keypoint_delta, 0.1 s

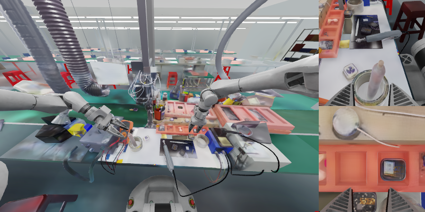R 280 595 451, 0 100 6, 100 0 -6, 53. L -229 498 364, 72 68 -11, -12 -3 -99, 54. Base. Camera 655, 1 61 80, 100 -1 0

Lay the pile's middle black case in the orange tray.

R499511499496500500505500499 L500500500499499495501500504 B500500500
